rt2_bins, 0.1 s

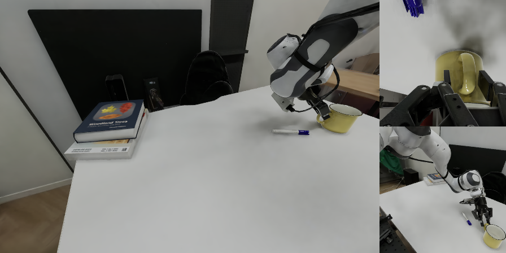R 552 -235 64, -38 -59 -71, 85 -53 -2, 42. Camera 298 447 377, 75 -33 -58, -42 -91 -2

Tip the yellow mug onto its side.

0 128 128 128 128 128 128 249
